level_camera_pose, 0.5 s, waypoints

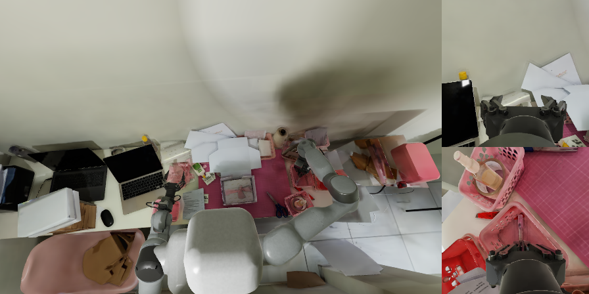R 502 1322 336, 18 95 -27, -77 31 56, 8. L -277 1152 324, 10 25 96, 100 -1 -10, 89. Camera 1364, -1 92 38, 100 1 0
R626831334518595473423531556008 L431788331510525596600499490089

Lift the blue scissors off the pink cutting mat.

R625825334519595473423531555020
